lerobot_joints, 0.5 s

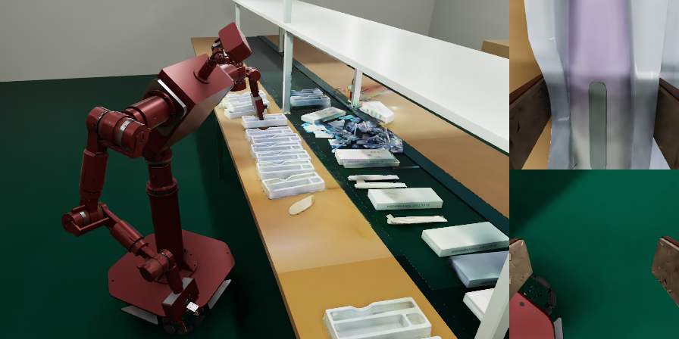R joints 118 -77 -86 -76 18 54 -9, 381 -401 -287, 22 2 -98, -1 -100 -2, 74. L joints -48 -62 17 -110 -79 69 3, 136 794 44, 16 12 -98, 60 -80 0, 50. Base. Head 52 65. Camera 999 -1188 854, -37 80 -47, 91 41 0
{"right_j1.pos": 118.3, "right_j2.pos": -76.6, "right_j3.pos": -85.8, "right_j4.pos": -76.5, "right_j5.pos": 18.4, "right_j6.pos": 53.9, "right_j7.pos": -8.8, "right_grip.pos": 100, "left_j1.pos": -48.2, "left_j2.pos": -62.3, "left_j3.pos": 16.9, "left_j4.pos": -110.2, "left_j5.pos": -79.3, "left_j6.pos": 68.7, "left_j7.pos": 3.4, "left_grip.pos": 67, "forward.pos": 0.0, "left.pos": 0.0, "turn_left.pos": 0.0, "pan.pos": 52.4, "tilt.pos": 65.1}

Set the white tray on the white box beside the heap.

{"right_j1.pos": 118.3, "right_j2.pos": -76.6, "right_j3.pos": -85.8, "right_j4.pos": -76.5, "right_j5.pos": 18.4, "right_j6.pos": 53.9, "right_j7.pos": -8.8, "right_grip.pos": 100, "left_j1.pos": -47.3, "left_j2.pos": -62.0, "left_j3.pos": 12.0, "left_j4.pos": -110.6, "left_j5.pos": -81.7, "left_j6.pos": 72.7, "left_j7.pos": 3.3, "left_grip.pos": 55, "forward.pos": 0.0, "left.pos": 0.0, "turn_left.pos": 0.0, "pan.pos": 52.4, "tilt.pos": 65.2}
